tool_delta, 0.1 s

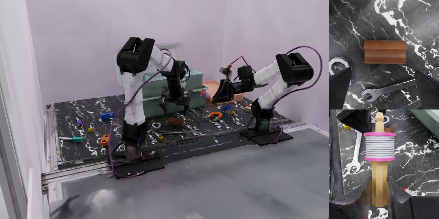R 235 461 1287, -98 15 -12, -9 15 98, 20. L 51 505 1250, 12 87 49, 97 1 -25, 90. Camera 583, 0 37 93, 100 0 0

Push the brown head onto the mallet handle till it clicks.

R500500500500500500480 L500502502499500500499
